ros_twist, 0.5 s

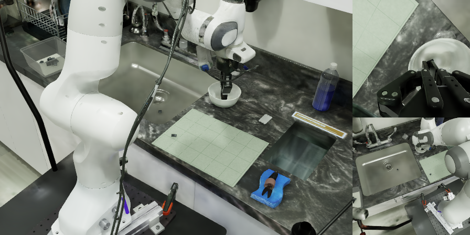R 554 -63 47, -1 -1 -100, 81 58 -1, 12. Camera -439 -544 830, 64 44 -63, 57 -82 1

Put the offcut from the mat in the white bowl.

twist: {linear: {x: 0.001, y: 0.000, z: -0.001}, angular: {x: 0.00, y: -0.01, z: 0.00}}
gripper: {position: 0.025}
